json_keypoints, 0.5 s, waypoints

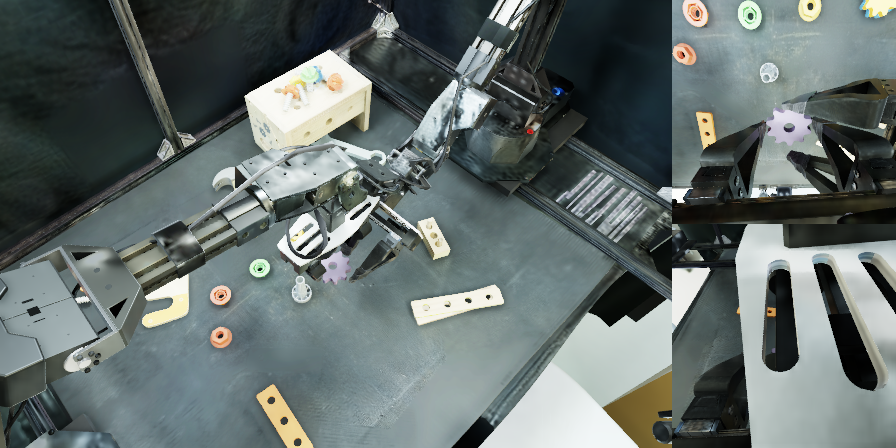R -19 -12 130, -4 91 -40, 100 4 -1, 63. L -12 -6 126, 6 1 -100, 4 -100 -1, 51. Camera -273 230 765, 40 -38 -84, -69 -73 0
{"right": {"points": [-13.7, -122.2, 178.4, -60.2, -14.2, 130.6, 22.3, -10.7, 129.7]}, "left": {"points": [-19.9, -7.7, 245.3, -10.9, -41.9, 125.3, -13.5, 29.0, 125.8]}}

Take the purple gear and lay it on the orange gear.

{"right": {"points": [-12.5, -121.9, 176.6, -58.5, -14.0, 128.2, 24.0, -10.8, 127.3]}, "left": {"points": [-20.1, -8.2, 245.3, -11.8, -22.3, 125.5, -12.8, 7.9, 125.7]}}
